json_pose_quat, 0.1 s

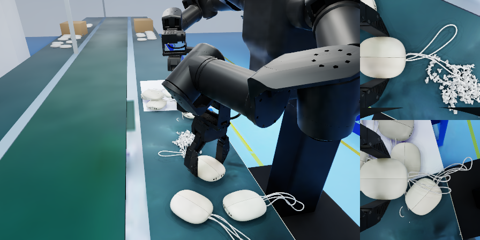R 262 -271 68, -2 1 -100, 26 96 1, 88. L 252 197 23, -1 0 -100, -91 -41 1, 89. Camera 438 744 492, -17 -87 -47, -98 19 1
{"right": {"position": [0.262, -0.271, 0.068], "rotation": [0.012, -0.133, -0.991, -0.005], "gripper": 0.088}, "left": {"position": [0.252, 0.197, 0.023], "rotation": [0.003, 0.839, -0.545, -0.001], "gripper": 0.089}}

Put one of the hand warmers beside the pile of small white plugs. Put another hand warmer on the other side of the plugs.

{"right": {"position": [0.275, -0.247, 0.069], "rotation": [0.009, -0.115, -0.993, -0.010], "gripper": 0.074}, "left": {"position": [0.259, 0.193, 0.026], "rotation": [0.000, 0.787, -0.616, 0.002], "gripper": 0.074}}
